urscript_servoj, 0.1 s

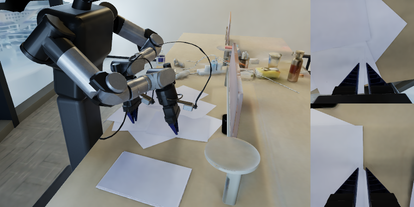R joints -60 -13 55 -76 -31 83 -26, 425 7 34, 35 1 -94, 2 -100 0, 23. L joints -60 34 -84 -125 42 89 -8, 202 41 37, 18 -3 -98, -16 -99 0, 23. Camera 581 -944 694, -23 85 -47, 96 26 0
servoj([-1.0390, -0.2327, 0.9683, -1.3266, -0.5445, 1.4532, -0.4478]) # right
rq_move(198) # right
servoj([-1.0533, 0.5893, -1.4738, -2.1772, 0.7287, 1.5546, -0.1390]) # left
rq_move(198) # left

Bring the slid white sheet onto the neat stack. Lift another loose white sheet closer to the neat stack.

servoj([-1.0280, -0.2073, 0.9819, -1.2648, -0.5314, 1.4111, -0.4506]) # right
rq_move(196) # right
servoj([-1.0327, 0.5766, -1.5007, -2.1315, 0.6983, 1.5223, -0.1286]) # left
rq_move(197) # left
